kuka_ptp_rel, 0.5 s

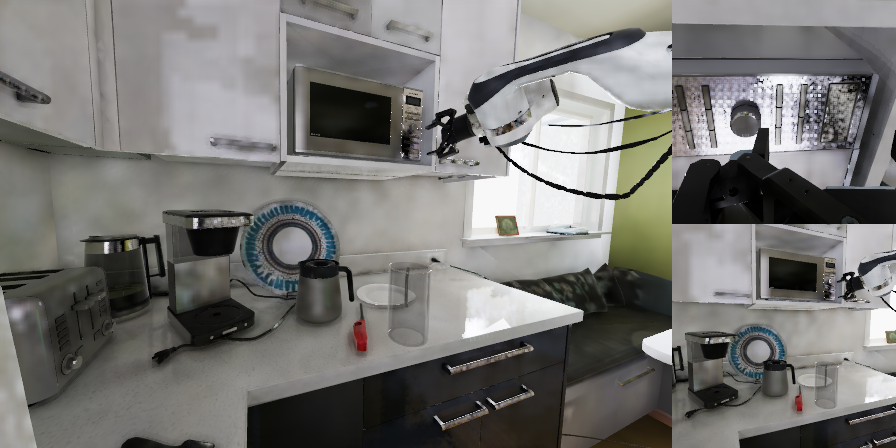R joints -13 -1 21 -94 51 175 -141, 745 66 589, 97 21 -12, -12 -3 -99, 88. Camera 49 668 368, 93 -35 -9, -35 -94 1

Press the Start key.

PTP_REL {A1 -0.01, A2 0.18, A3 0.02, A4 0.21, A5 0.19, A6 0.07, A7 -0.18}
GRIP(87.6)
